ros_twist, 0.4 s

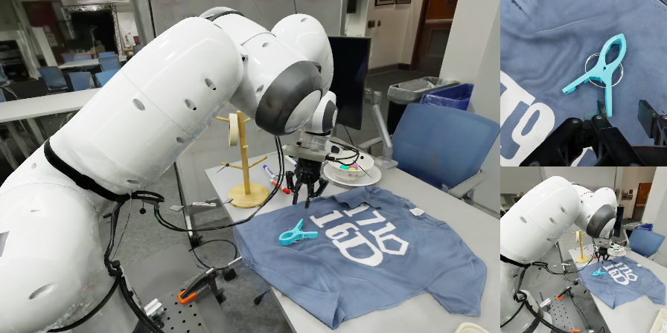R 562 186 94, -40 -17 -90, -39 92 0, 39. Camera 87 -339 619, 44 76 -48, 84 -53 -7

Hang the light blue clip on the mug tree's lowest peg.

twist: {linear: {x: 0.000, y: -0.001, z: 0.000}, angular: {x: 0.00, y: 0.00, z: 0.01}}
gripper: {position: 0.040}
